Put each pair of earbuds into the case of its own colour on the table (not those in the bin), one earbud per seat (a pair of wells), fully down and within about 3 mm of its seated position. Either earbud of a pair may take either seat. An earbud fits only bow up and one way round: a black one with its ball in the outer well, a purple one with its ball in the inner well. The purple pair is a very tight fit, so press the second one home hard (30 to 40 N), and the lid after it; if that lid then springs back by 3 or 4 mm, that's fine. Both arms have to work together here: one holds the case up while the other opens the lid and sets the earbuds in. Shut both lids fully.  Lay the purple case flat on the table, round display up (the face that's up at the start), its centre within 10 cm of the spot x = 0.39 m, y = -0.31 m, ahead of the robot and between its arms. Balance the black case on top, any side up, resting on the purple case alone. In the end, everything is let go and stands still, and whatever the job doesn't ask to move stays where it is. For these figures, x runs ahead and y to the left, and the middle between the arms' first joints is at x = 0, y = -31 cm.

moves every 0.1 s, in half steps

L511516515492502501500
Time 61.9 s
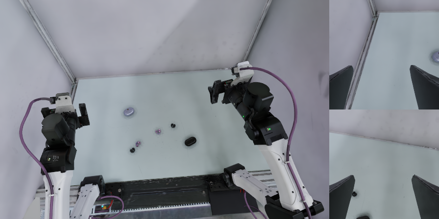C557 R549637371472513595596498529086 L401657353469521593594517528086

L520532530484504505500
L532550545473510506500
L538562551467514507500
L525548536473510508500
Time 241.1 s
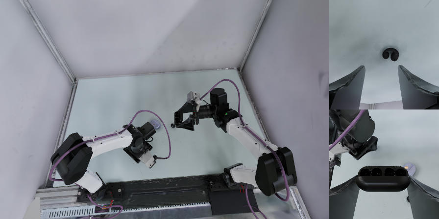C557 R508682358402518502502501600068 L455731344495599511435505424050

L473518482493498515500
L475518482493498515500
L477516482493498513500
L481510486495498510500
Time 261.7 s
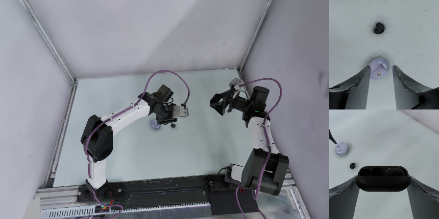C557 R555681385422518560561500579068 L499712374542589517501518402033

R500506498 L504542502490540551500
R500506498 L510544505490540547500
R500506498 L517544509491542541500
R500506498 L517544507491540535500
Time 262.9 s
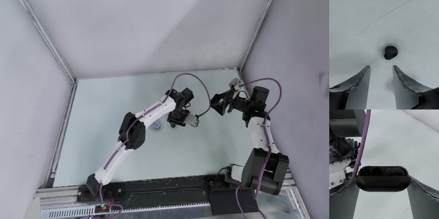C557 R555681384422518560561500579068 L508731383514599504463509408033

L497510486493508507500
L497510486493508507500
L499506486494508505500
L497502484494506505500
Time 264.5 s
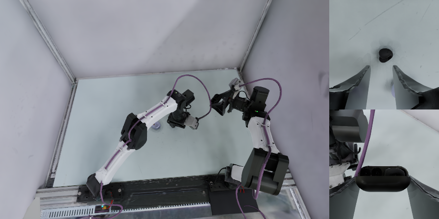C557 R555681384422518560561501579068 L507732381511599501459505409033

hold
hold
L500504500
L500504500
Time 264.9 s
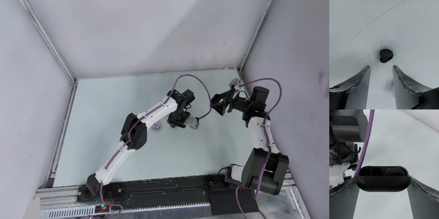C557 R555681384422518560561501579068 L508732381511599501459505409033

hold
hold
hold
hold
hold
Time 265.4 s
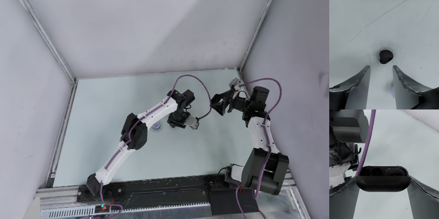C557 R555681384422518560561501579068 L508733381511599501459505409033

L500496500500484498512
L500494500496470496512
L502492498495456494509
L502492498493448491500
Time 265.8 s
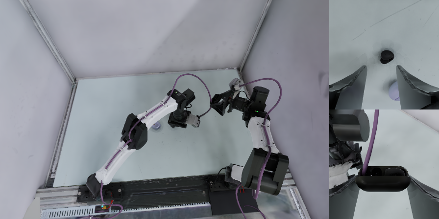C557 R555681384422518560561501579068 L509732381513599502469506405044

L498500494491444491500
L497504494489442491500
L496508500489440491500
L494510502489440489500
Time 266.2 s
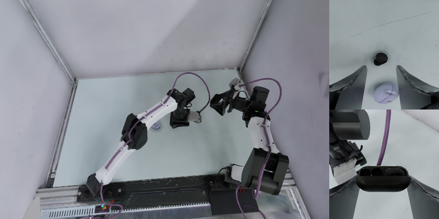C557 R555681384422518560561501579068 L509732379516599500492502400044

L494510505491454491500
L494506505495468494500
L499492510500482494500
L501490508502488494500
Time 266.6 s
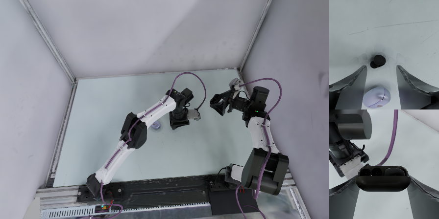C557 R555681384422518560561501579068 L509734379517599499506498400044

L499490508502492496500
L499492508502492496500
L497488508502494496500
L497488508
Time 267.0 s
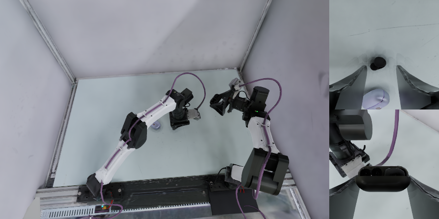C557 R555681384422518560561501579068 L509735379518598499508498400044

L498486506
L502480506
L504480502
L504484500
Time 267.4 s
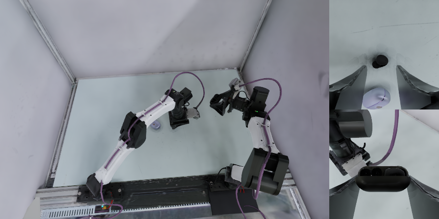C557 R555681384422518560561501579068 L508734380519598500510499400044

L502490500
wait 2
L500504498
L500504498
L500504498
L500504498
L500504498
L500504498
L500504498
L500504498
L500512500
L498520502
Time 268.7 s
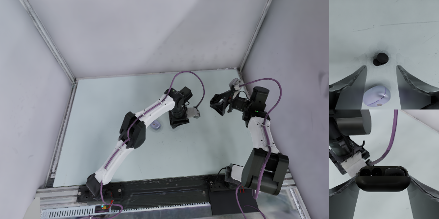C557 R555681384422518560561501579068 L508733380519598501510499400044

L498522504
L500522504
L503518506
L503518506
